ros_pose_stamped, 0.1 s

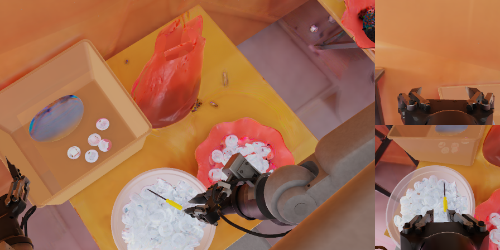R 265 -78 140, 42 41 -81, 32 -90 -29, 25. L 542 199 271, 96 -14 -25, -14 -99 2, 88. Camera 125 36 1138, 27 -21 -94, -62 -78 0
right_pose: {position: {x: 0.2648, y: -0.0782, z: 0.1396}, orientation: {x: -0.944, y: -0.121, z: -0.245, w: 0.187}}
right_gripper: {position: 0.0251}
left_pose: {position: {x: 0.5420, y: 0.1994, z: 0.2706}, orientation: {x: 0.790, y: -0.050, z: 0.609, w: 0.052}}
left_gripper: {position: 0.0878}

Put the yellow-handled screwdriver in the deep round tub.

finished: true
